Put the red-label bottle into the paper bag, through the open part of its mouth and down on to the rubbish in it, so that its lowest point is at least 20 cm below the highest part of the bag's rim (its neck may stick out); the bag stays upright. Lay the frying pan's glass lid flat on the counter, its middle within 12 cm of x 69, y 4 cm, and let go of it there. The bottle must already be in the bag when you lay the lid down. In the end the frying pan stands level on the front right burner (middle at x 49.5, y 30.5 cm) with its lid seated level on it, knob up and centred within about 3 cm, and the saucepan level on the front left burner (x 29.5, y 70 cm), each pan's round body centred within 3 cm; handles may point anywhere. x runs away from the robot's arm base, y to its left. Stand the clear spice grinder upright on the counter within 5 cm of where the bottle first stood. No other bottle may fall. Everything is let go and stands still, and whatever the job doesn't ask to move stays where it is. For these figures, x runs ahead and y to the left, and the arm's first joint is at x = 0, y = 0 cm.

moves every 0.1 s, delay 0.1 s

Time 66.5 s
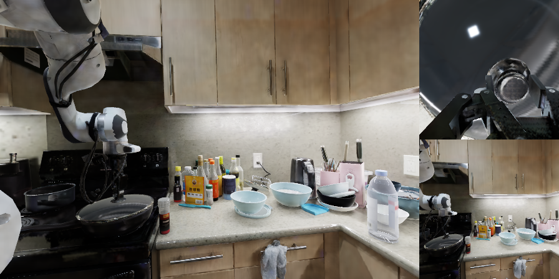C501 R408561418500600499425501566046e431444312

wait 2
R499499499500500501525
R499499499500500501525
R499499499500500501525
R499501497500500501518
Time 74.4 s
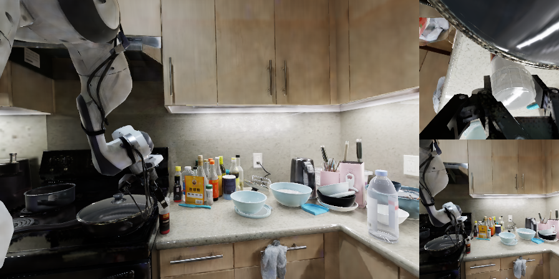C501 R452572427537591519453501588050e438447317

R538462502502481500490
R540468499502482500490
R543479496502483501490
R543487495501483501490
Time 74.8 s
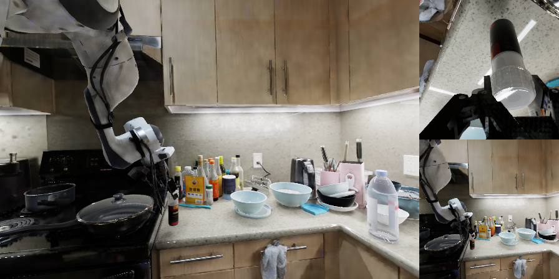C501 R463564429534591525438501579050e440445313

R544491496502483501490
R533492496502487500490
R533492498502487500490
R534493500502485500490
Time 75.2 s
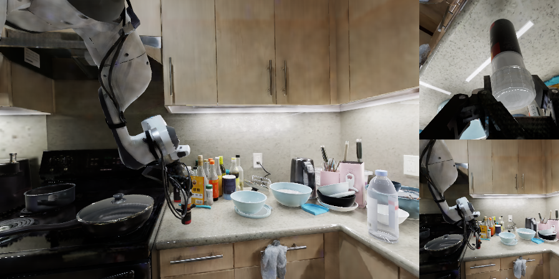C501 R476563429529591529427501569050e444445311

R540494502502484501490
R533495502502487500490
R535496503502487500490
R536496506502485500490
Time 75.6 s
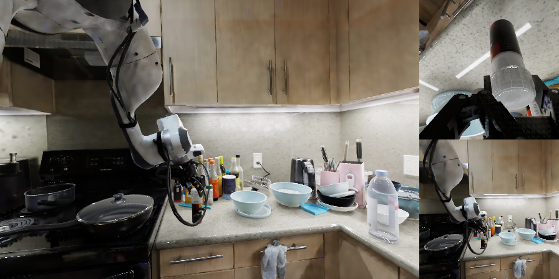C501 R487563428524592532419501558050e448445311

R541495509503484500490
R534494509503487500490
R537495510503487499490
R538496511503486500490
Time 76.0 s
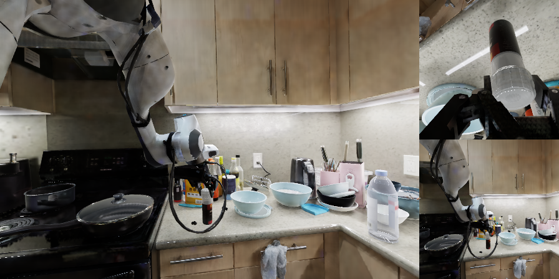C501 R498563428519592535412501547050e454447312

R539496511503485500490
R535496511503487499490
R527504509502491499490
R517510509502494499490
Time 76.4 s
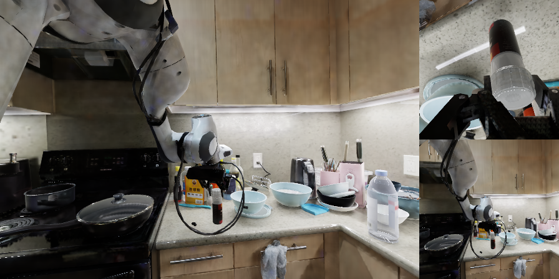C501 R509564429514591538406500535050e460449312

R509512509502496500490
R507511509502497500490
R507507508503497499490
R508504508503498499490
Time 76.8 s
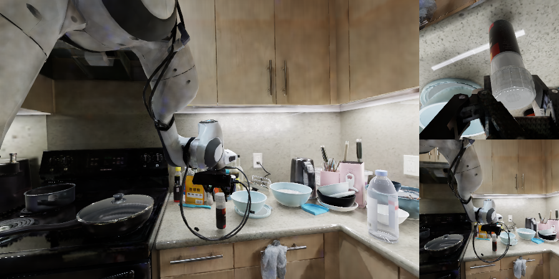C501 R511569429512592537405500531050e465452314

R508502507503498499490
R508502506503498499490
R508502506503498499490
R507502505502499499490
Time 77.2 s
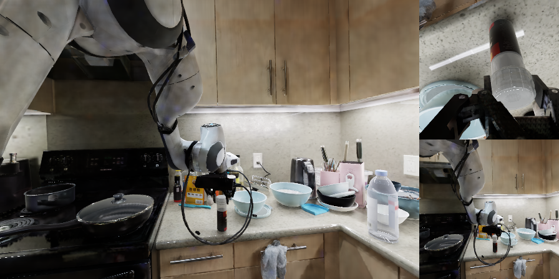C501 R513572430511592538404500529050e467454315

R505502504
R504501504
R503501503
R503502502
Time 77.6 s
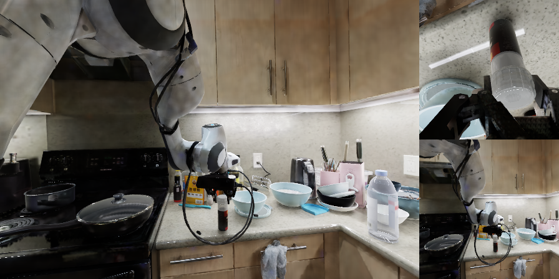C501 R514572431511591539404499529050e467454315

R503502502
R502501501
R502501500
hold
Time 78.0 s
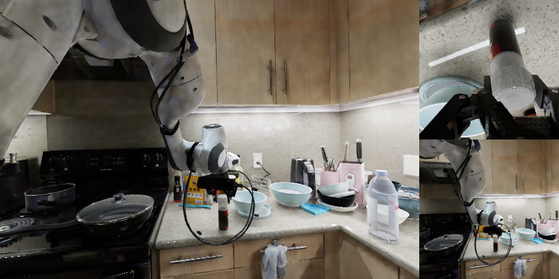C501 R514572432512591540404500528050e468455316

hold
hold
hold
hold
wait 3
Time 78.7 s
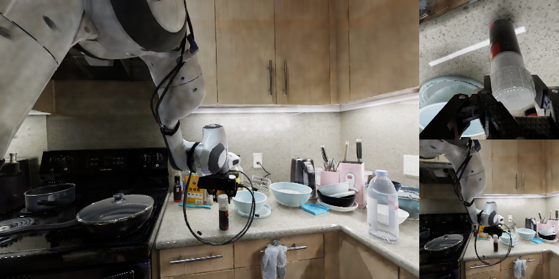C501 R515572432512591540404500529050e468455316

R499501499500500500539
R499501499500500500539
R499501499500500500539
R499499500500500500531
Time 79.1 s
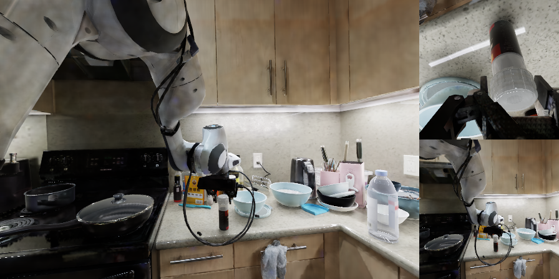C501 R514573431511591540404500529062e468455316

R499496501501500499522
R499494501501500499514
R499494501501500499505
R500495499
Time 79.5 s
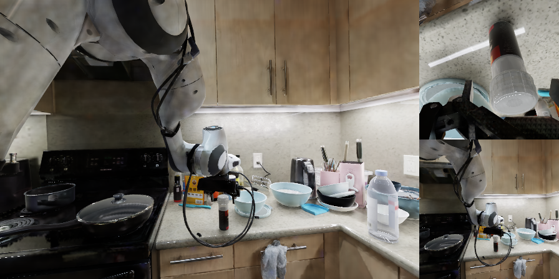C501 R514573432511591540404500528089e468455316

R500496499
R500496498
R500497498
R499498498
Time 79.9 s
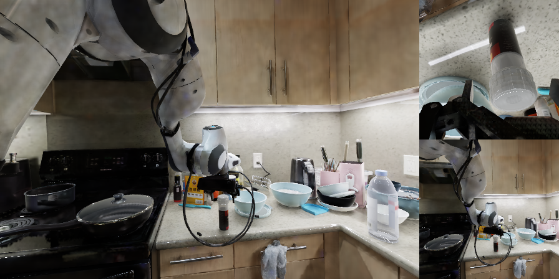C501 R514573432512591541404500528089e468455316

R499500497
R499501497
R497481492
R495461488
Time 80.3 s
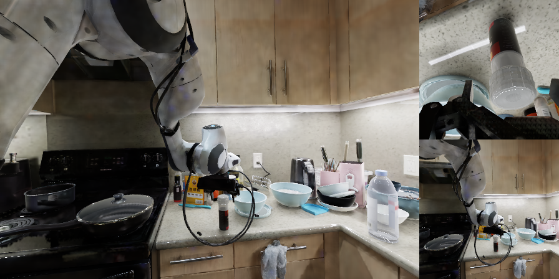C501 R514572432512591541404500528089e467454315

R489443487498497501500
R483433486495494501500
R479430487494491501500
R477432489493490501500
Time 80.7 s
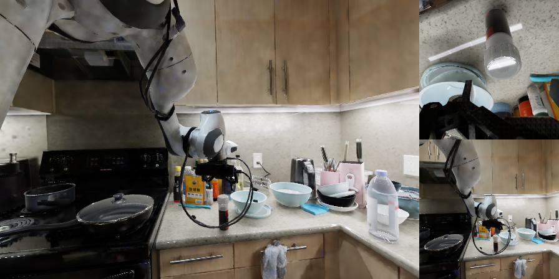C501 R512557430511591540403500526089e461449310

R477433493494489502500
R478434496494489502500
R486454498496492502500
R494474500497494502500
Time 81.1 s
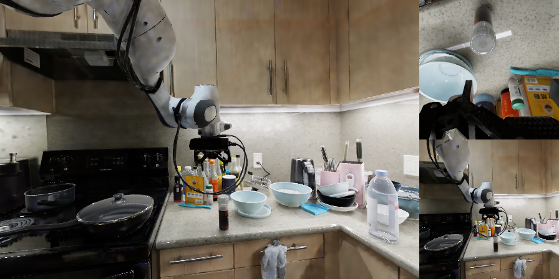C501 R504537428507593535401501517089e451443303

R500492501499497502500
R503501502499498502500
R504503503500498502500
R503503503500498502500
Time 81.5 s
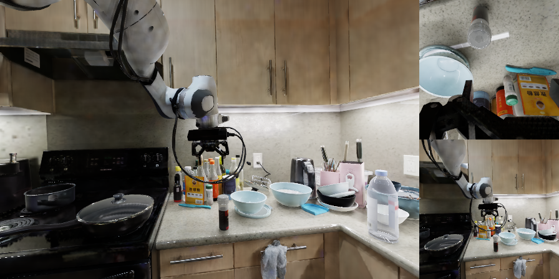C501 R503532427507594534401502515089e449441301

R503502504
R502501505
R501499505
R500499504
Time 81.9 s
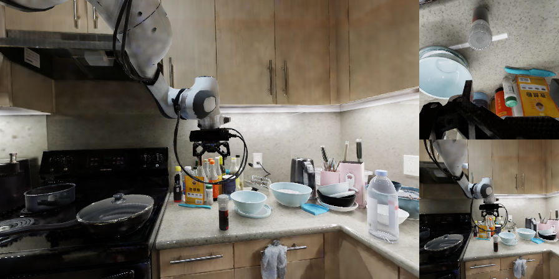C501 R504533427505594534401501513089e450442301

R499499502
hold
hold
R495502502499499500500e501501501
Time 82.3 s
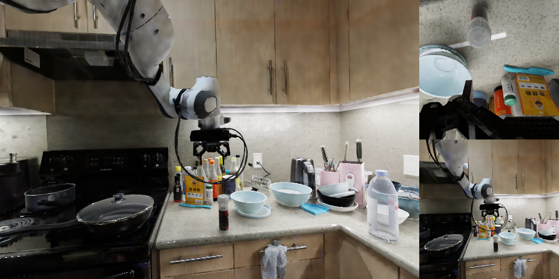C501 R504533428504594534401500513089e451442302

R482511509498497501500e505503506
R462523521496493502500e511508514
R437537534495488502500e518514524
R412549545494484502500e524521535
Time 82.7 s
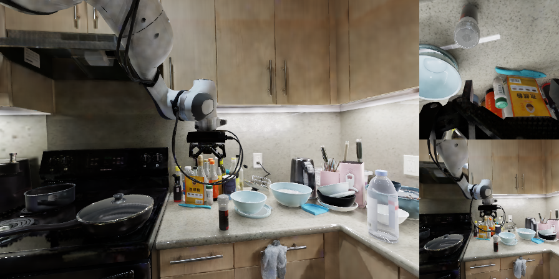C501 R496536431501595533400498508089e452443304

R387557553494481503500e528529545
R415543541496486502500e523525537
R402543542497485503500e523531542
R384543541498483504500e522539548
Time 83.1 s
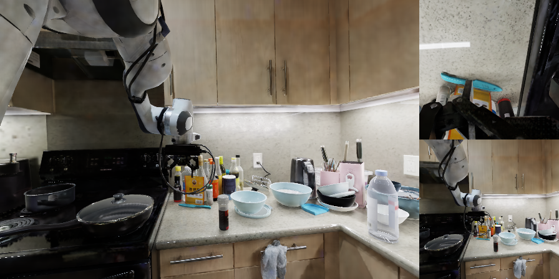C501 R465550442491596526401494488089e457449313

R408533532499487503500e517532539
R382535531500485506500e514541547
R363532527501483508500e511550552
R393524521501488506500e508542542
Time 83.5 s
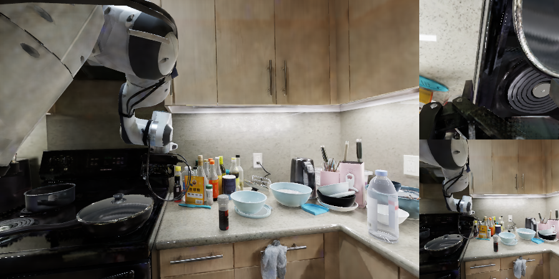C501 R432559450482596522405489471089e462458324

R373522517502487508500e503551547
R361517512503487511500e499559550
R393513509503491509500e498548539
R380509504503491512500e492556542
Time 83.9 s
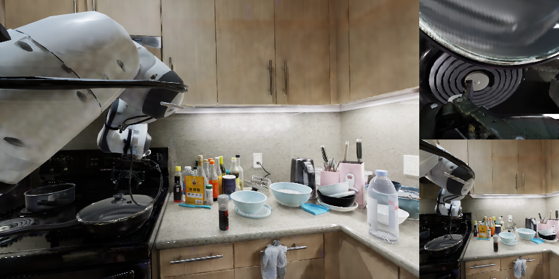C501 R393563453470593521412481456089e463470336

R376504501504493513500e487562542
R365497497504493516500e482570542
R399500497502496512500e483555533
R406500496501498513500e479556529
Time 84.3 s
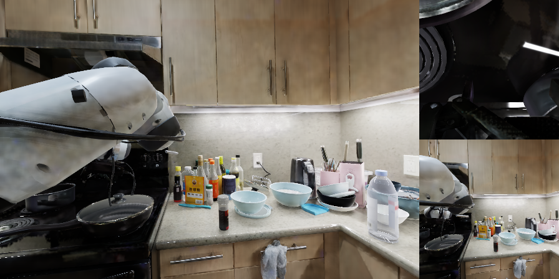C501 R358561452456587521420472447089e461485346

R415498496501500513500e478555525
R416495495501501514500e476556522
R422496493500502513500e475552519
R436500494500502511500e476544515
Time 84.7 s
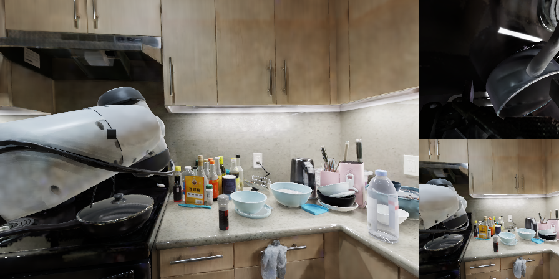C501 R335558450444580521425462445089e456499353

R453502495500502508500e480532510
R469504496500501504500e486520506
R480503496
R484502496
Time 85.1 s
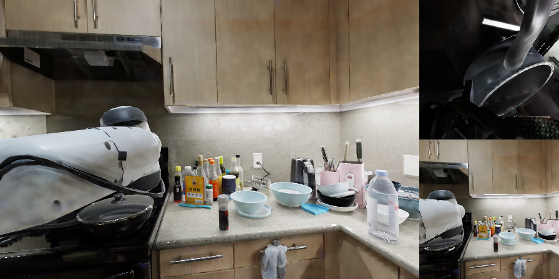C501 R325558450437575521428455447089e453508356

R485502495
R485503494
R485504493
R486504493
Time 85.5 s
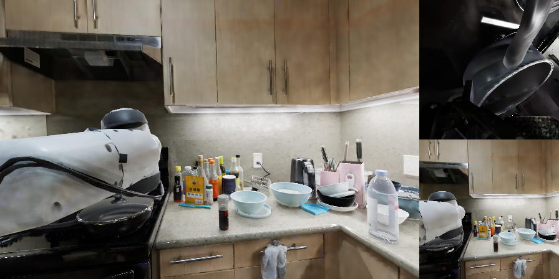C501 R324557450437575521428455447089e452510356

R490503495
R496502498
R502502501
R504502503
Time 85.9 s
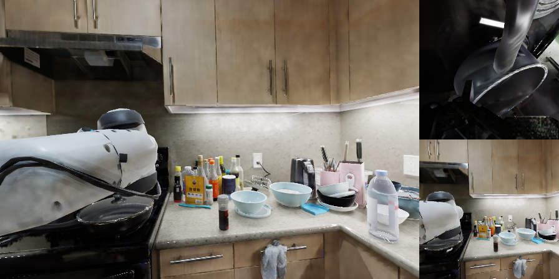C501 R320558448438575521428455446089e450510357

R504502502
R503500501
R501499500
hold
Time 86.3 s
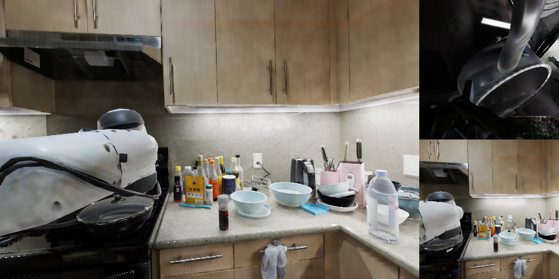C501 R321558449438576521428456447089e450510357

hold
hold
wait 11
R492513496500501500500
R483525494
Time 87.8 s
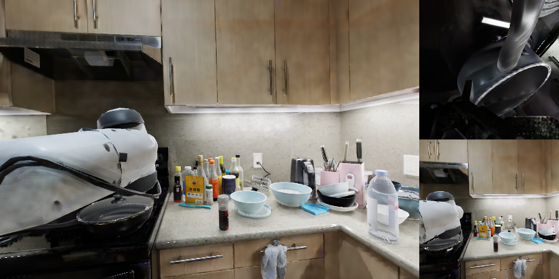C501 R321558449438576522428456447089e450509357

R480527495500502500500
R477532493500503500478
R476535492500503501478
R479531493500502501481
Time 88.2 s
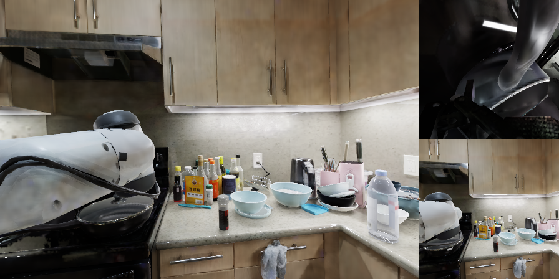C501 R317566446439576522427457447081e448511357

R484521496499501502491e487506503
R488511499e490504502
R492504501
R493501501
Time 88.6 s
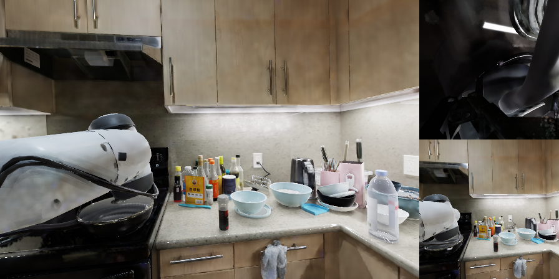C501 R315573445439576523427457447066e446512358

R493499501499501501460
R493500501499501501460
R493500501499501500460
R494501501499501500460
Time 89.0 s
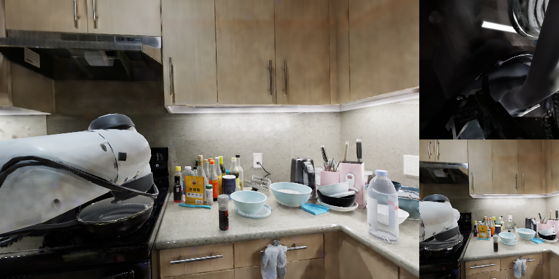C501 R314573445438575523427456447049e445512358

R496501501499501500460
R499501501499501500465
R501501500500500499468
R502501500500500499469
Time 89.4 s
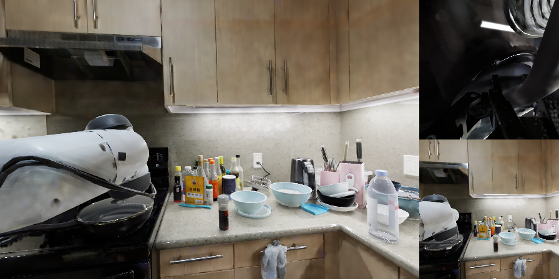C501 R312573445438575523427456448031e444512358

R502501500500500499469
R502501500
R502501500
R502501500
R502501500
R502488499502500502490
R502476498505500504490
R506472490505494505490
R509471481505487505470
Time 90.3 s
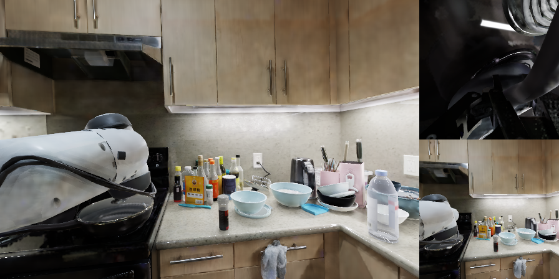C501 R313572445438575524427456448030e444512358

R512472470504480505470
R513472463503475506470
R512472459502472507490
R510472458502471509490e534512492
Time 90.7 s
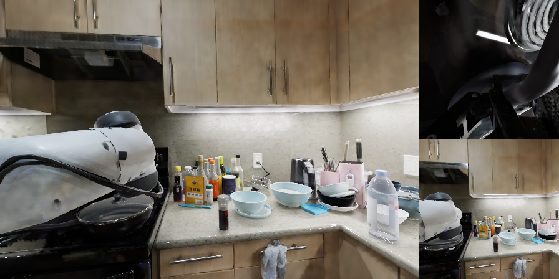C501 R318571438437577515435458437030e450511357

R508472458502471510490e530511492
R507473456502470510490
R506473455502470509490
R507473457502470509490
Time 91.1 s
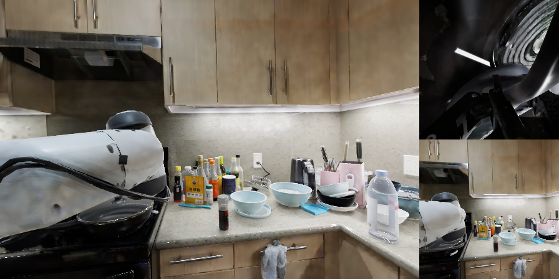C501 R323570427436577496453457423030e457511355

R508473459502471510490e518507494
R509473461501472511490e516504495
R505473473502479511490
R505474476502480510490
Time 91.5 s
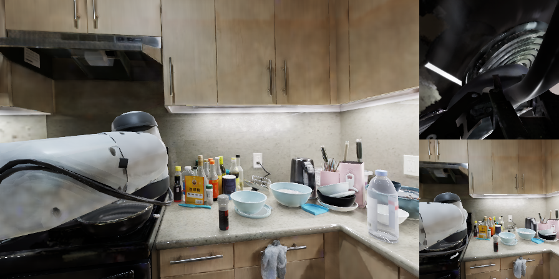C501 R326571416439576478475455414030e459512354

R504476478503480509490
R503476480502482509490e504497498
R501481487502487507490e502495499
R499485494502492506490
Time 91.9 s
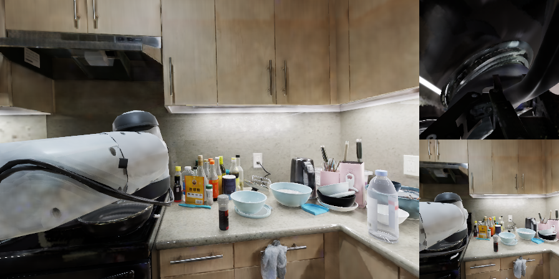C501 R329571409442575468490454412030e460511354

R499488498503495504490
R498491498502496503490
R498494497502496502490e498489500
R498496497502496501490e497489500
